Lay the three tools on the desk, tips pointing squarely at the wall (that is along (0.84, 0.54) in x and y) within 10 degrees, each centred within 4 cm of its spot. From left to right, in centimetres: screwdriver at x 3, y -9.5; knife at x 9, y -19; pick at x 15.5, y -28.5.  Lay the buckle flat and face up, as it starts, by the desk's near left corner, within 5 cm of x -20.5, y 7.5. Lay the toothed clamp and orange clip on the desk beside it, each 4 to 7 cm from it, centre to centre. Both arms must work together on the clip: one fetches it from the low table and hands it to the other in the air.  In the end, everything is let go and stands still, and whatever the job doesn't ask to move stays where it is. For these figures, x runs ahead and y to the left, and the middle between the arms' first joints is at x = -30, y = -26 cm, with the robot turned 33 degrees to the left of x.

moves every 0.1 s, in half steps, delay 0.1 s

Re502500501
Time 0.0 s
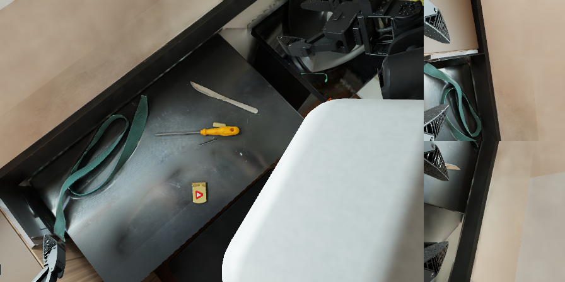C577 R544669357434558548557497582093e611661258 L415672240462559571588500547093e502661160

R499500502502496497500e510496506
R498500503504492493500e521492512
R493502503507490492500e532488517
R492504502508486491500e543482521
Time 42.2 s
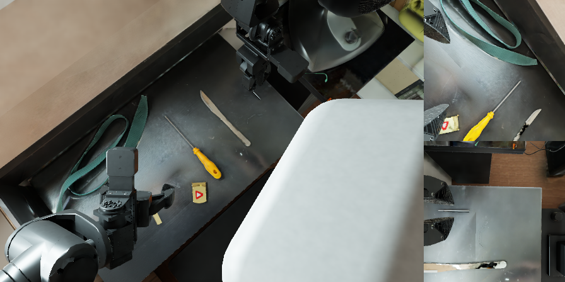C577 R535715337511599487425500434018e562577334 L469702271500591542600502497093e426591191

L586544489479494497500e518532595
L583538482480496498500e521532585
L577532481482496499500e524532573
L566526479483496501500e525530564
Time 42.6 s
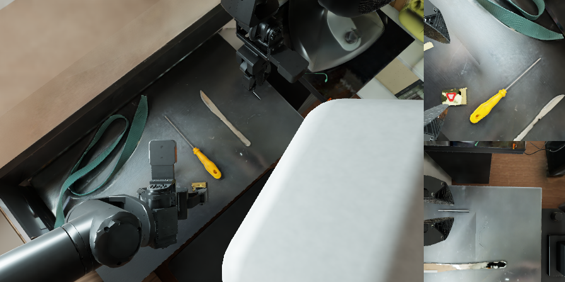C577 R535715337511599487425500434018e562577334 L485710268500596528600499501093e429597210

L556520480486498501500e525526552
L545516483488498500500e520520540
L531512488491498499500e516514528
L520506493e509508517
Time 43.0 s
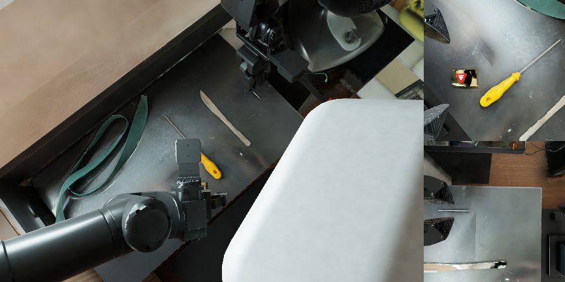C577 R535715337511599487425500434018e562577334 L496714264499598519600500503093e433601219

L505502499e503504507
hold
hold
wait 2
L501510503497500501460
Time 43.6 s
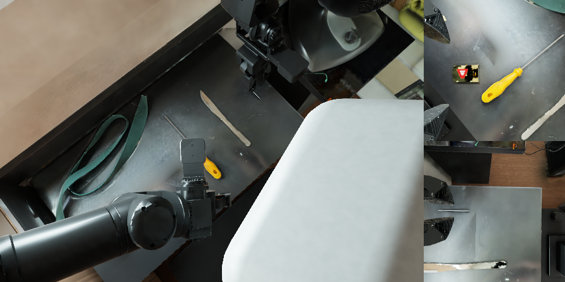C577 R535715337511599487425500434018e562577334 L497714264500598518600500504093e434602221

L500522507499498502460
L501538514500498500465
L501548514500498500482
L498544508
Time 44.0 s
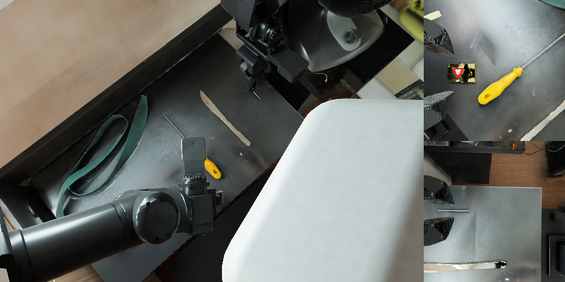C577 R535715337511599487425500434018e562577334 L497719265499598517600500505055e436605223

L500536500
L499522497
L500510500
L501502503500500500471
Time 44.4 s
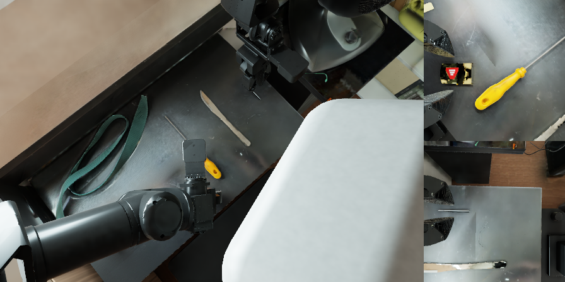C577 R535715337511599487425500434018e562577334 L497725266499599517600500505054e437609224

L501502503500500500471
L500500500500500500477
L500500500500500500491
L500500500500500500492
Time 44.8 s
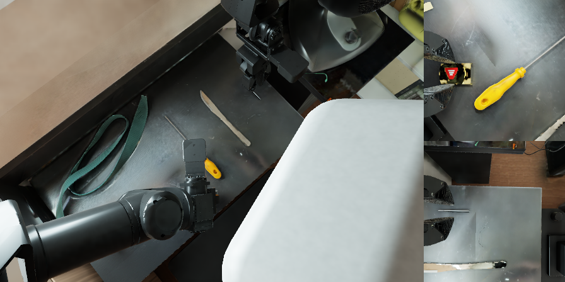C577 R535715337511599487425500434018e562577334 L497725266499598517600500505033e437608224

L500500500500500500492
L500484500
L500468500
L499450502
L498442503
L500462504
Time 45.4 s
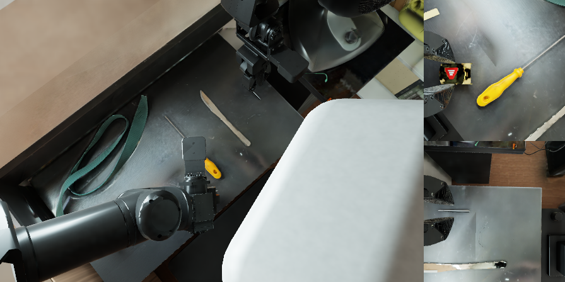C577 R535715337511599487425500434018e562577334 L497719265499599517600500505033e436605223

L500484504
hold
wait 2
L483498490
L468498479
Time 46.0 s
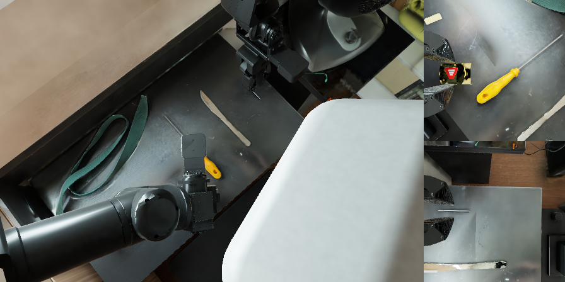C577 R535715337511599487425500434018e562577334 L497715266499598517600500505033e435603222

L454500468
L448500462
L443500459
L443500459
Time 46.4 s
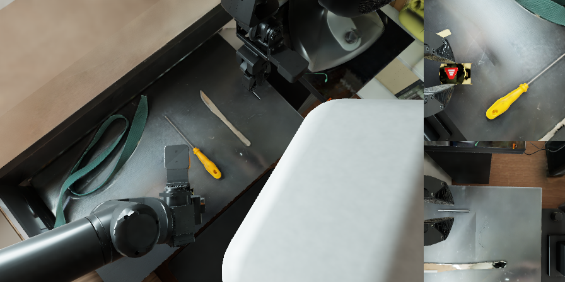C577 R535715337511599487425500434018e562577334 L488715260499598517600500505033e431600214

L443500459
L445500460
L445500460
L445500460
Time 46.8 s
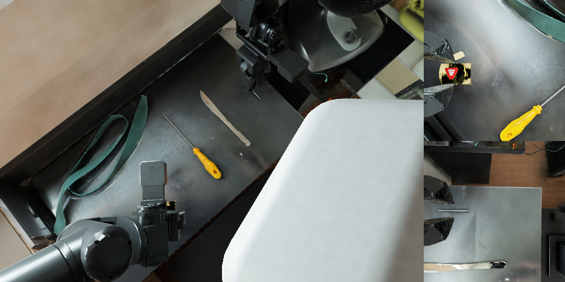C577 R535715337511599487425500434018e562577334 L479715253499598517600500505033e427596203

L443500459
L443500459
L448510462
L453520465
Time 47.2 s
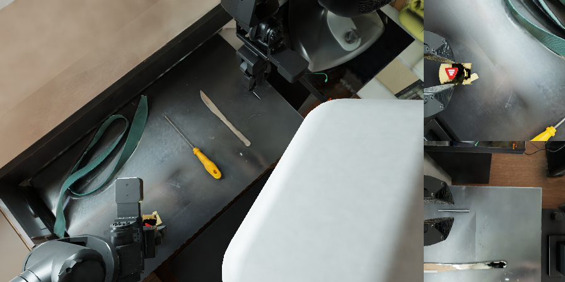C577 R535715337511599487425500434018e562577334 L467716244499598518600500504033e426593190

L469538477
L484550488
L499542495
L500530496
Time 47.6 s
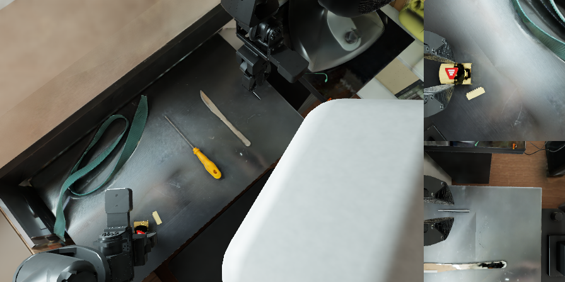C577 R535715337511599487425500434018e562577334 L461722241499598518600500505033e426595187

L500514500500500500517
L498506499500500500517
L500500500500500500514
L500498500500500500506
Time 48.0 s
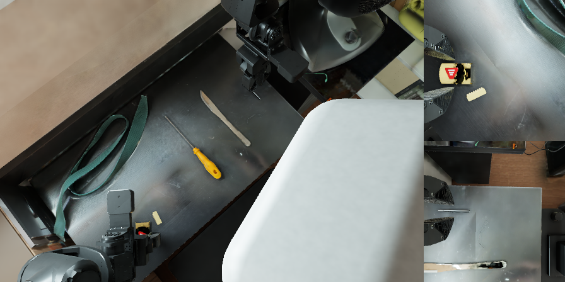C577 R535715337511599487425500434018e562577334 L462725240499598517600500505046e426596188

L500482500
L500466500
L497454501
L497448501
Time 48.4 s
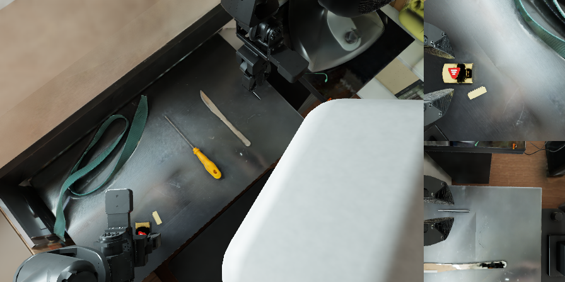C577 R535715337511599487425500434018e562577334 L462722240499599517600500505049e426594187

L499468502
L499488502
L500498500
hold
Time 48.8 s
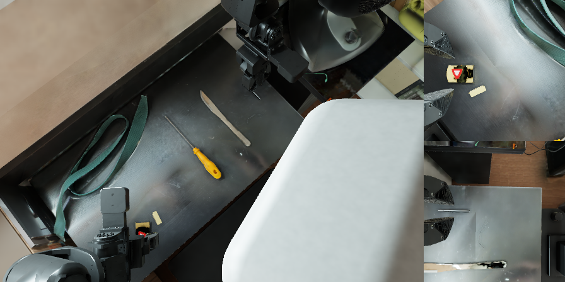C577 R535715337511599487425500434018e562577334 L461715241499598517600500505049e426591184

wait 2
R500500500503528495500
R500502500507556492500
R506502501509578489500
R508500498510592487500
R507498497510596487500
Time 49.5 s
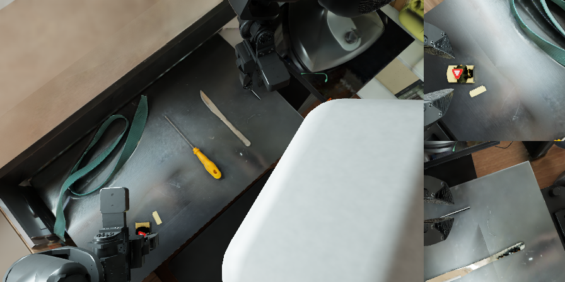C577 R534715337511599487407506465018e564577335 L461715240499598517600500505049e426591184

R506498494508596486500
R503500495510596487500
R497498493510594487500
R496498491509594489500
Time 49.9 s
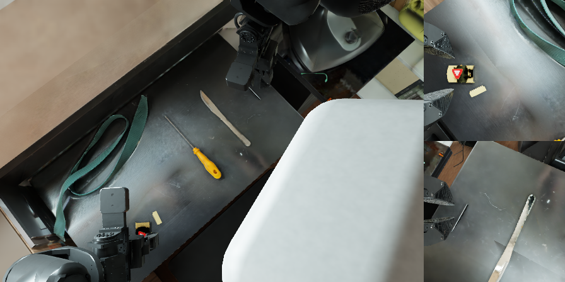C577 R536715338512598488412517545018e568575335 L461715240499598517600500505049e426591184

R493500491511594490500
R509498482503566495500
R517494475498538503500
R531490472497536505500
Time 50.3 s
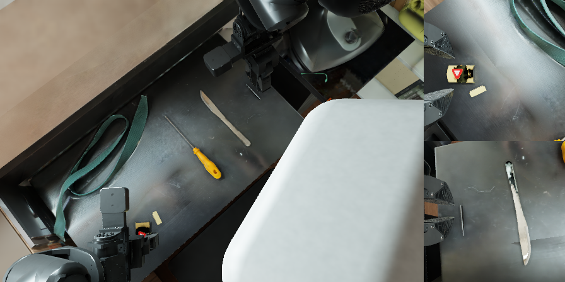C577 R537715336510599486451517585018e570576336 L461715240499598517600500505049e426591184

R533488468497538505500
R532486470499538506500
R535486469499538506500
R536488470499538506500
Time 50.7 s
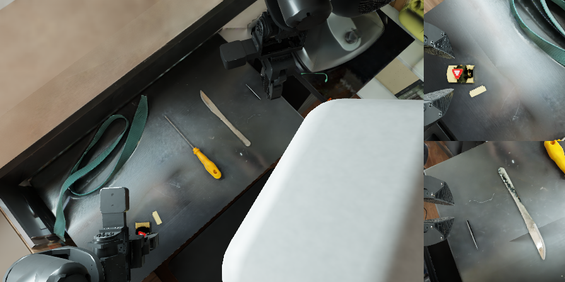C577 R543712330502599483475517595018e584575337 L461715240499598517600500505049e426591184

R536488470499538506500
R537488469499538506500
R537488469499538506500
R537488469499538506505
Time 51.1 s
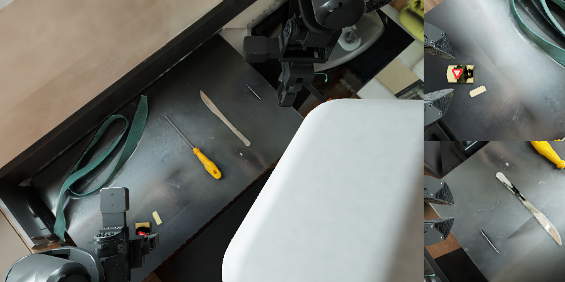C577 R551710324493598484502517599018e601576336 L461715240499598517600500505049e426591184

R537488469500538507505
R536488468500538507505
R534488467500540507500
R529488475501534505500
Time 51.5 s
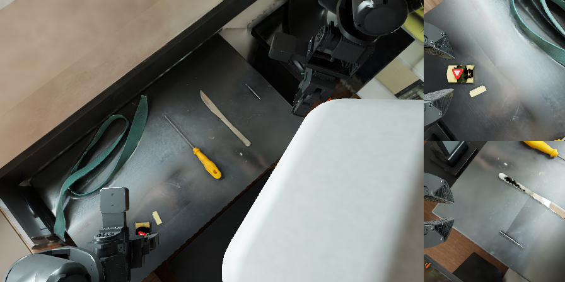C577 R558708319485598487525516596023e620580331 L461715240499598517600500505049e426591184

R511490478499522506500
R500488481501526510500e495426497
R535490484505534503500e481392500 L509496508509508501500
R557498471503538499500 L519492516518514501500
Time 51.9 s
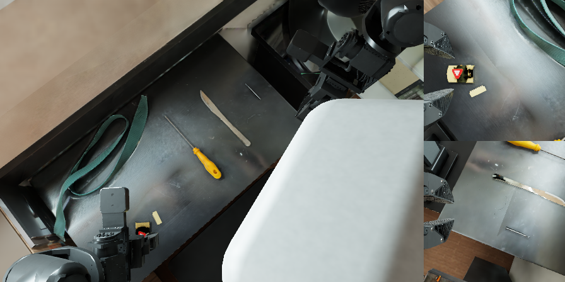C577 R561706315477597493547518587024e633581322 L462715241499598519600501504049e426591183

R551500473503538499500 L527488516523514497500
R546500474501538498500 L530488516521514496500
R540504480502538501500 L530488516521516496500
R540506484502536501500 L529486517524516496500
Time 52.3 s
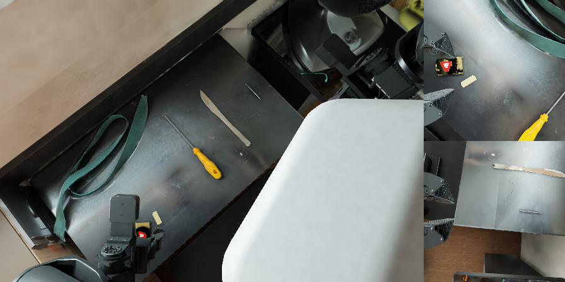C577 R569705311474597503569516571024e633570320 L466712245502594533600501492049e426592177

R540510487503536499500 L528488515524516496495
R537512492504538498500 L530488516524516496495
R534518495503538499500 L530488516522516495495
R530520497503538499500 L531488514521516492500
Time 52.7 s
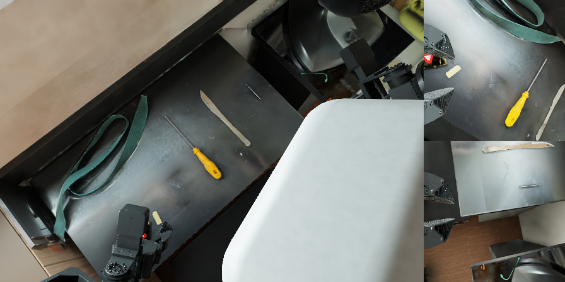C577 R576707311476596513585515550024e635571319 L472709250510587549598501479046e428594169

R531526500502538497500 L528488515521516492500
R528528503501538498500 L526490515521514492500
R527532514502540497500 L523492516521514492500
R528536519503540495500 L524492514521516492500
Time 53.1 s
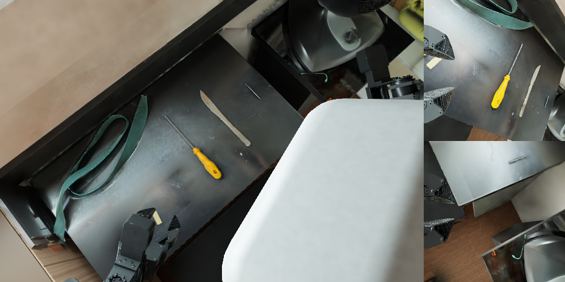C577 R581711314481596522596513525024e638579318 L478706255521576561594500466044e430596164

R520540526502538497500 L524492514520516491495
R518544532502538497500 L524492514521516489495
R516544540505538496500 L524492514521516489495
R513542540503538495500 L521494515520516491500
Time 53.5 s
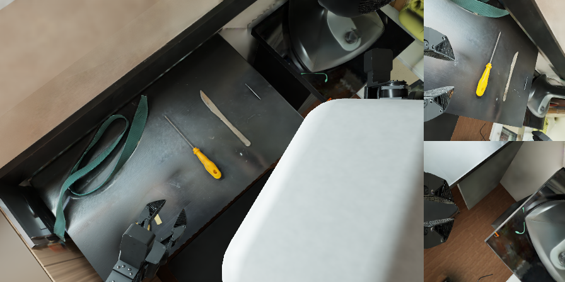C577 R585719318491596527600510500024e641590316 L484703258533565568590500456041e430598163

R513542540503538495500 L525492517521518489500
R510542546505538496500 L525492517519518488500
R512544542502538497500 L523494516517518487500
R513542545502538497500 L524492519519518488500
